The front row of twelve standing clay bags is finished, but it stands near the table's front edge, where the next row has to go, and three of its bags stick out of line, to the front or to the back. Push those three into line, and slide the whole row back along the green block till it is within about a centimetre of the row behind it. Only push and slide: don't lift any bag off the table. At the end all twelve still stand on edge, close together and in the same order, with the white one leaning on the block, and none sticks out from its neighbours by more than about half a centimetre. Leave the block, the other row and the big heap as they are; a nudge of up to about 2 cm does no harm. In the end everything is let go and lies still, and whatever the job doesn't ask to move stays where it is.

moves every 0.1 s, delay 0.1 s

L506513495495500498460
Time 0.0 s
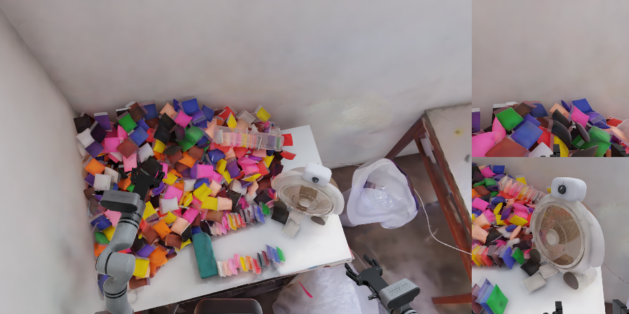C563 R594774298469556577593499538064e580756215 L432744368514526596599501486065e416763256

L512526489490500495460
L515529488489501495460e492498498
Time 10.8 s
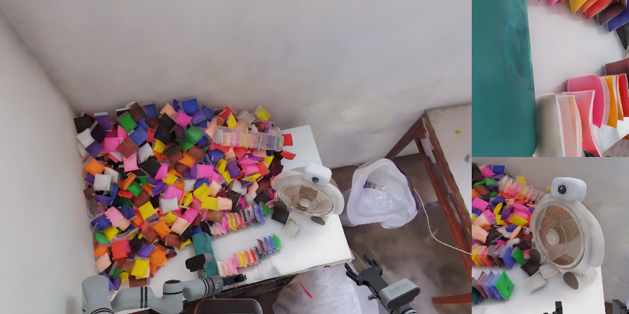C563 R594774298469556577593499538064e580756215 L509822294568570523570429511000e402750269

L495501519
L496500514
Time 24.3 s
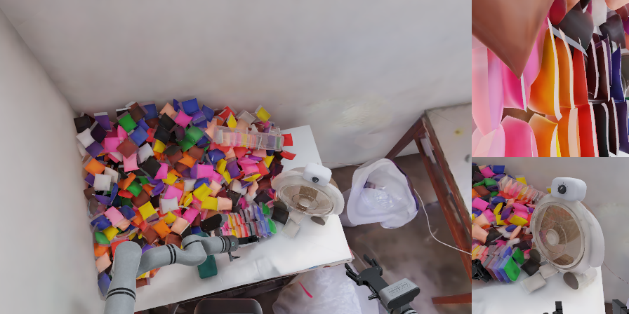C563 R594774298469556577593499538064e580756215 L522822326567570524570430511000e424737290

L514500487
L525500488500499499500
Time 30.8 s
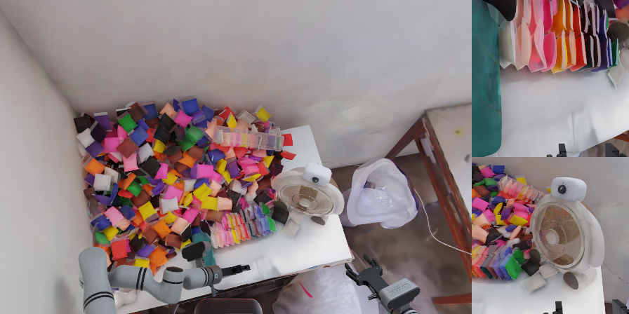C563 R594774298469556577593499538064e580756215 L506807299560577522576437514042e404734285

L509513517500500497467
L511517523501500496479
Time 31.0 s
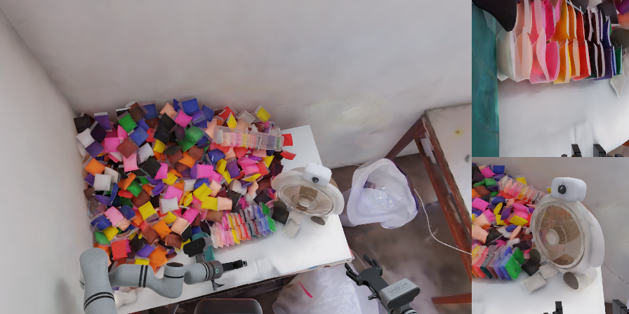C563 R594774298469556577593499538064e580756215 L507810303562575522575435514014e405735285

L508513517501501497494
L509513515500501496500
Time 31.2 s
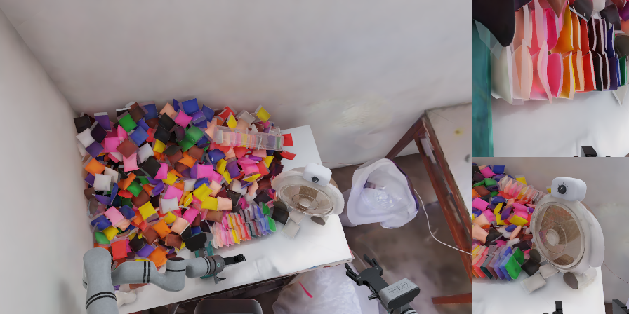C563 R594774298469556577593499538064e580756215 L508813308563574523573433513000e406735285

L512516522501501495500e511507501
L509514518501500497500e510507500
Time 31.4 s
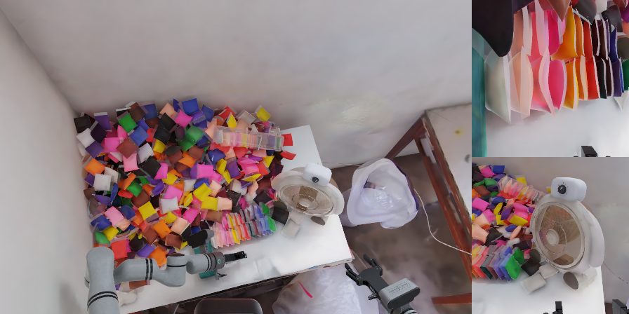C563 R594774298469556577593499538064e580756215 L510816312566572523571431512000e408736286

L514510509
L516509507
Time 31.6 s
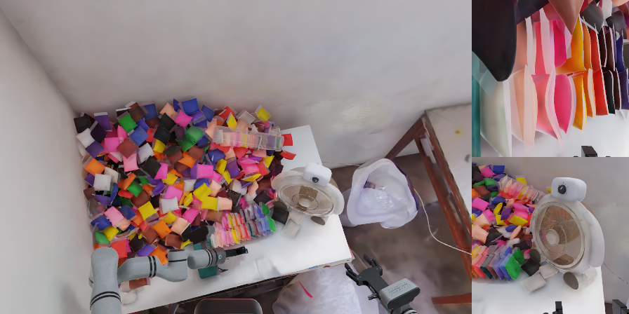C563 R594774298469556577593499538064e580756215 L511819316566571524570430512000e410737286

L515506505
L509504507
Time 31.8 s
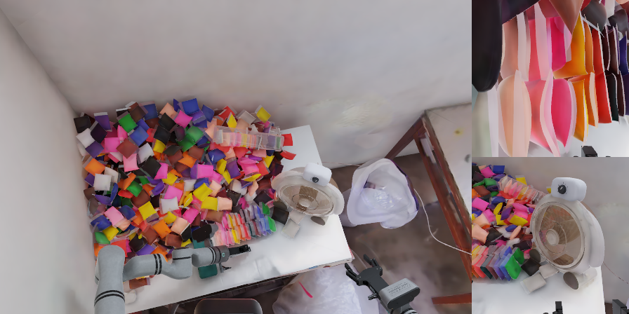C563 R594774298469556577593499538064e580756215 L514821318567571524570430512000e414737287

L504503509
L502501508
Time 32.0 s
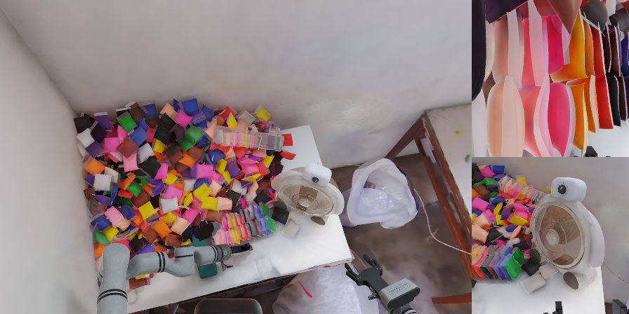C563 R594774298469556577593499538064e580756215 L515822319567571524570430512000e416736289

L501500506e503499501
L499500506e502498501
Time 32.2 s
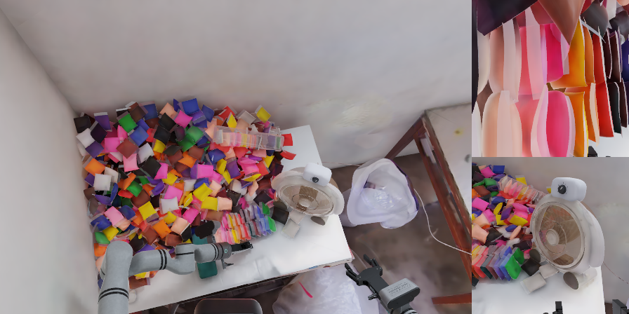C563 R594774298469556577593499538064e580756215 L516822321567570524570430511000e418735290

L499501506
L499500507
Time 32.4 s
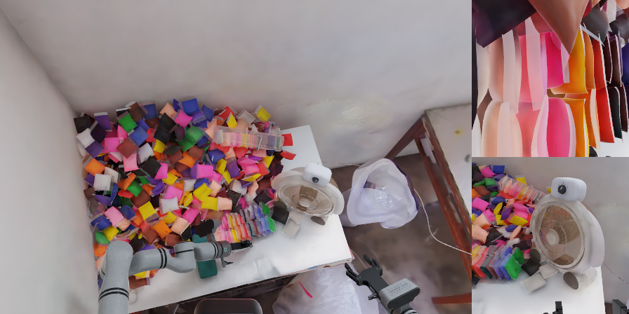C563 R594774298469556577593499538064e580756215 L515822322567570524570430512000e418734290

L500499507
L500499505
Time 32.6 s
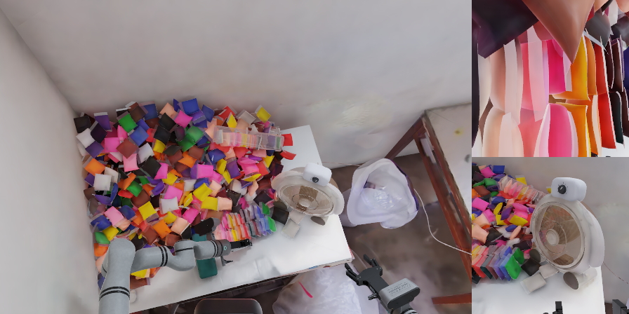C563 R594774298469556577593499538064e580756215 L515822323567570524570430512000e419733291

L500499504e500500500
L499499503e498502499
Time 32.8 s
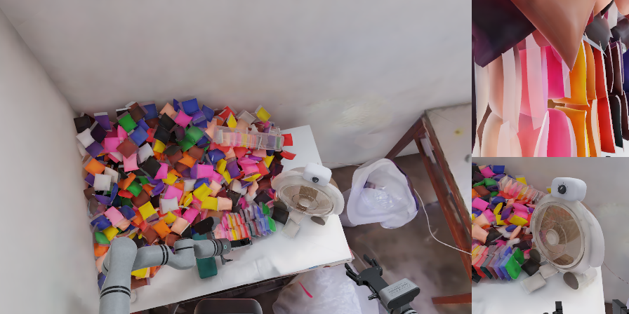C563 R594774298469556577593499538064e580756215 L515822324567570524570430511000e420732292

hold
hold
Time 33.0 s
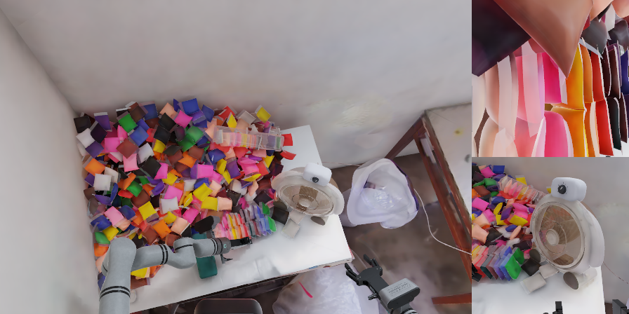C563 R594774298469556577593499538064e580756215 L515822325567570524570429512000e420732292

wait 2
L501499492
L503498485
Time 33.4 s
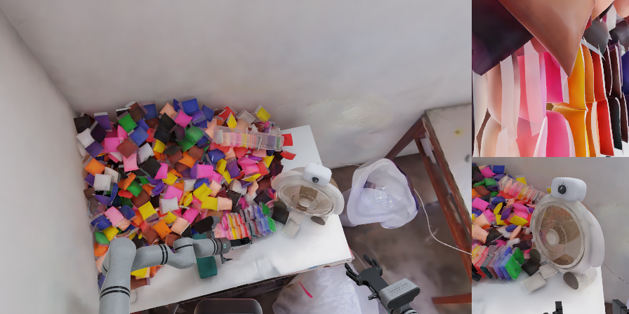C563 R594774298469556577593499538064e580756215 L515821324567570524570429512000e419733291

L505494476499500502500
L506487472499500503500
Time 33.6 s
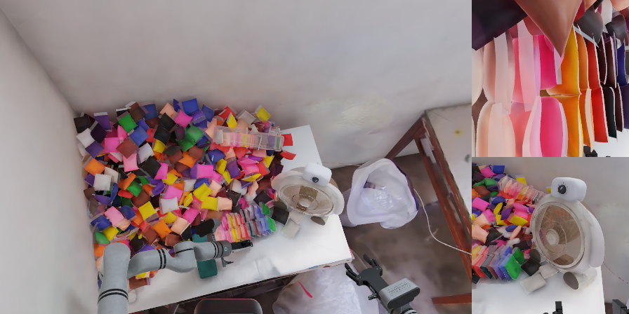C563 R594774298469556577593499538064e580756215 L516820320567571524570430512000e416737288

L497483472499501503540
L485485474499500504540
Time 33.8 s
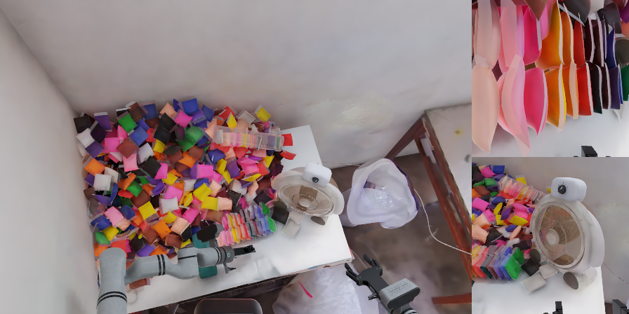C563 R594774298469556577593499538064e580756215 L517817314566572522571431513004e414740285

L484489484500499503540e485505490
L485489483500500503536e486505490
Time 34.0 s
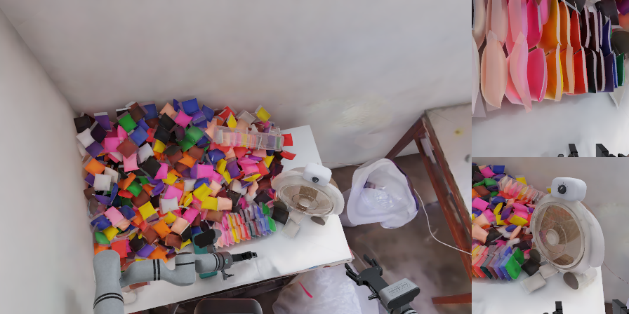C563 R594774298469556577593499538064e580756215 L515814309564574522573433513034e411741284

L484488480499500503523
L486488482499499503512
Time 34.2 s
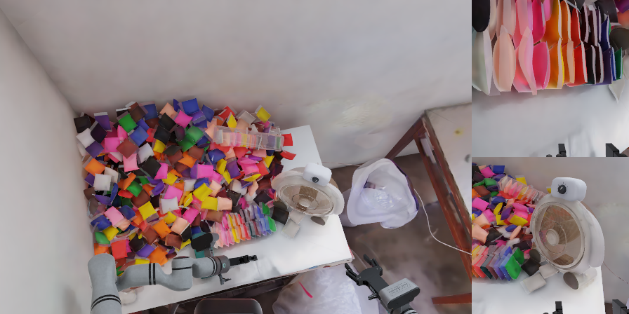C563 R594774298469556577593499538064e580756215 L512811305562575521574435514057e409742282

L490494492
L493495494
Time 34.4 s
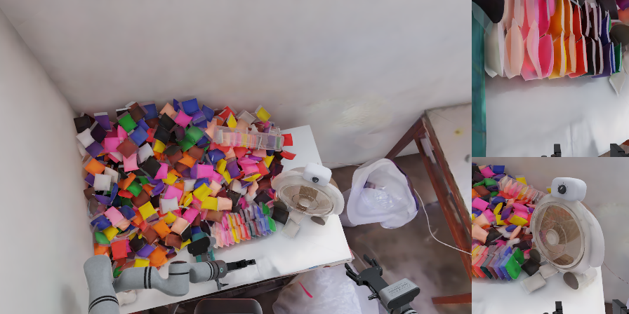C563 R594774298469556577593499538064e580756215 L509809301561577521575436515063e407741281

L492494492
L493494491500500501500
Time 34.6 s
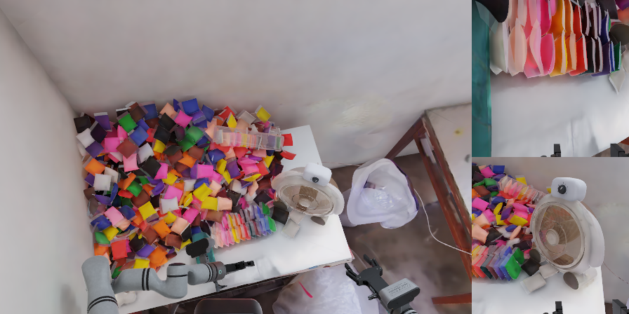C563 R594774298469556577593499538064e580756215 L508808300561577521576436515063e406741281

L494495494
L496496496
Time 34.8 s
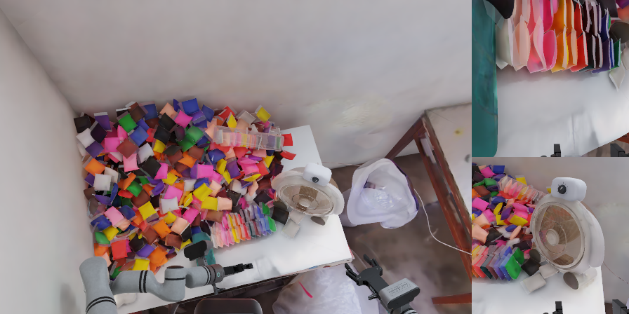C563 R594774298469556577593499538064e580756215 L507807298560577521576437515063e405741280

L496497496500500501500
L496497496
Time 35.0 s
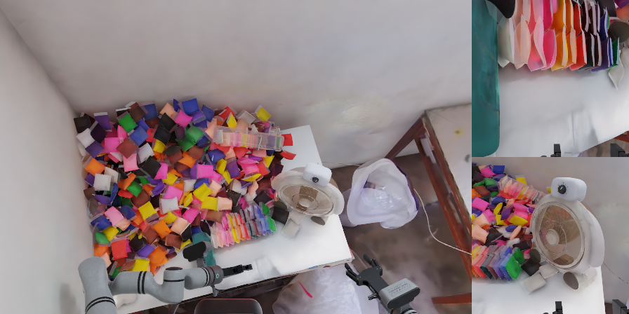C563 R594774298469556577593499538064e580756215 L506806297560577521576437515063e404741280

L497496496
L496496495500500501500
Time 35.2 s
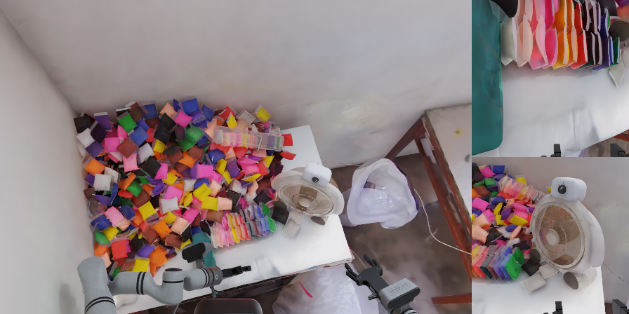C563 R594774298469556577593499538064e580756215 L505805296559578521577438515063e404741280

L497498498
hold
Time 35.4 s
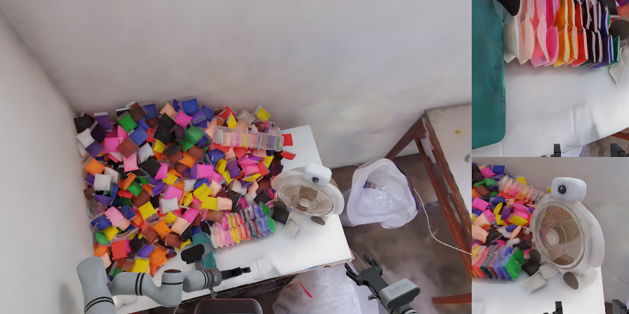C563 R594774298469556577593499538064e580756215 L504805294559578520577438515063e403740280

hold
hold
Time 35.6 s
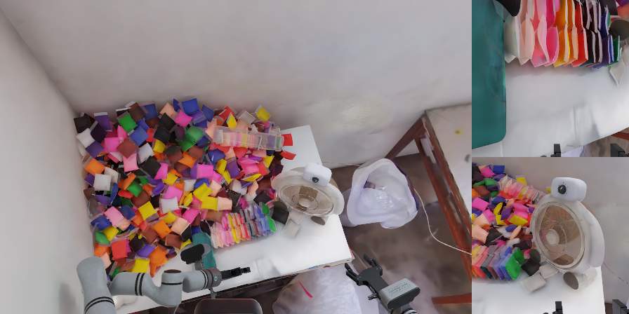C563 R594774298469556577593499538064e580756215 L504805294559578521577438515063e403740280

hold
hold
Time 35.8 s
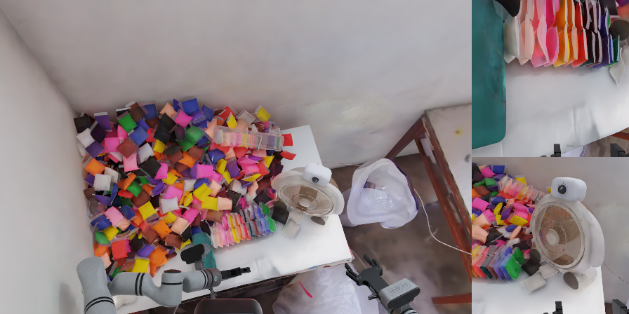C563 R594774298469556577593499538064e580756215 L504805295559578521577438515063e403740280

hold
hold
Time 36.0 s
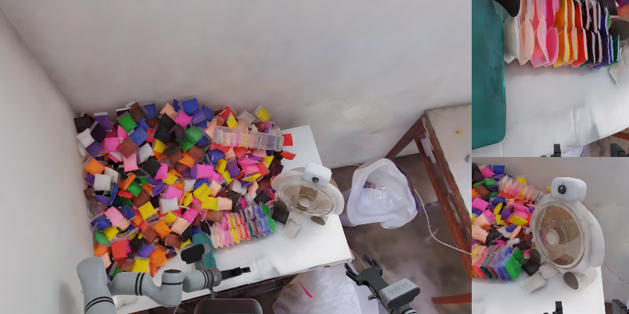C563 R594774298469556577593499538064e580756215 L504805295559578521577438515063e404740280

hold
hold
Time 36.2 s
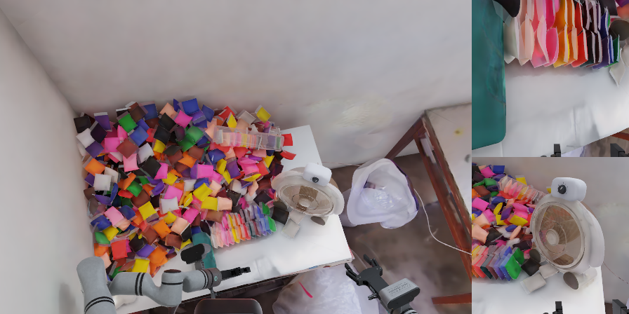C563 R594774298469556577593499538064e580756215 L504805295559578521577438515063e404740280

hold
hold
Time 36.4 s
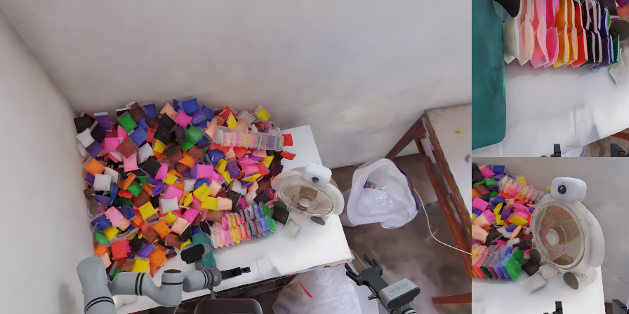C563 R594774298469556577593499538064e580756215 L504805295559578521577438515063e404740280

hold
hold
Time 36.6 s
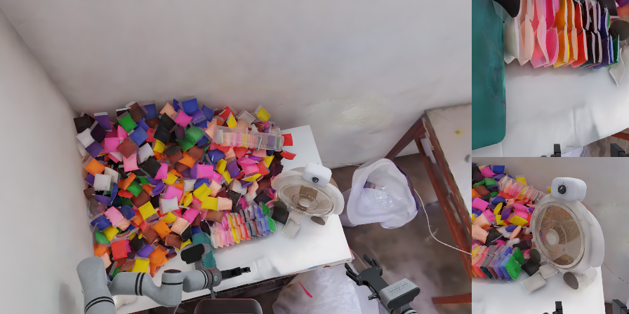C563 R594774298469556577593499538064e580756215 L504805295559578521577438515063e404740280

done
